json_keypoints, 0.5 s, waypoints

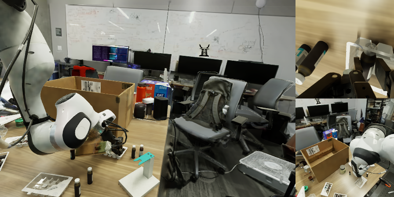R 580 -87 21, 45 -38 -81, 6 92 -40, 20. Camera 27 -302 449, 95 17 -27, 20 -97 9
{"arm": {"points": [525.9, -41.1, 117.9, 578.9, -105.0, 28.9, 581.4, -68.6, 13.2]}}

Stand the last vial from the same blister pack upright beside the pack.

{"arm": {"points": [514.5, -36.3, 151.7, 566.6, -90.7, 57.8, 568.0, -72.0, 49.9]}}
